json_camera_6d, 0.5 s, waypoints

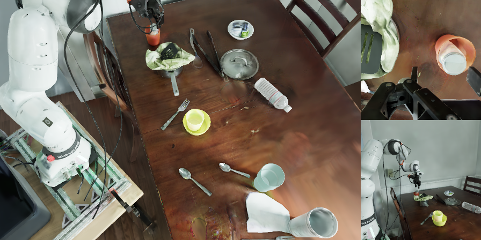R -120 -456 1251, 0 43 90, -57 -74 36, 70. Camera 1088, 0 -44 -90
{"arm": {"position": [-0.120, -0.456, 1.251], "rotation": [-0.822, 0.513, -0.248, -0.569, -0.741, 0.355], "gripper": 0.070}}

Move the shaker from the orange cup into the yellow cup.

{"arm": {"position": [-0.126, -0.476, 1.278], "rotation": [-0.823, 0.506, -0.259, -0.568, -0.737, 0.367], "gripper": 0.070}}
